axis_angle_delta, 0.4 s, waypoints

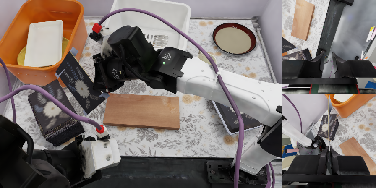R 190 151 268, 24 82 -52, 74 -50 -45, 3. L -42 128 278, 19 -58 -80, -95 -32 0, 25. Camera -118 8 775, 48 2 -88, 3 -100 -1

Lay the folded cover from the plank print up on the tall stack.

right position: 0.4 9.7 -1.5; rotation: 0.21 0.98 0.05 37.8; gripper: 0.0
left position: 0.0 0.0 0.0; gripper: 2.6
